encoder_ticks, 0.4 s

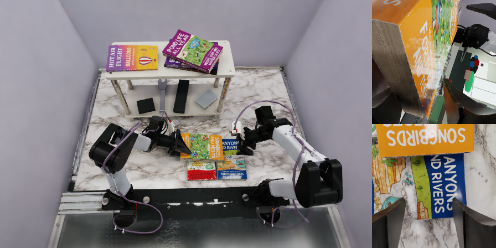R joints 6 74 46 -50 -40 -74, 215 -200 84, 7 65 -75, 99 -11 0, 65. L joints -26 103 34 23 60 -50, 201 34 51, -8 -93 -36, 0 -36 93, 49. Camera -146 52 945, 49 -2 -87, -3 -100 0
2111,2889,2571,1475,1598,1211,65,1749,3216,2431,2315,2730,1483,49

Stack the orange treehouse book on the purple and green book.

2040,2892,2599,1368,1578,1094,65,1748,3210,2433,2345,2705,1459,0
